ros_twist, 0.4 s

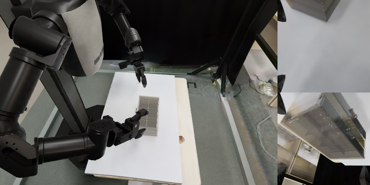R 336 -165 158, 55 66 -51, 14 52 84, 92. L 282 172 71, 19 -28 -94, -41 85 -34, 92. Camera 331 -637 908, -6 66 -75, 100 9 0

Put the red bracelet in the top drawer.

right_twist: {linear: {x: 0.000, y: 0.000, z: 0.000}, angular: {x: 0.00, y: 0.00, z: 0.00}}
right_gripper: {position: 0.092}
left_twist: {linear: {x: -0.085, y: 0.250, z: -0.006}, angular: {x: 0.61, y: 0.47, z: 0.17}}
left_gripper: {position: 0.092}
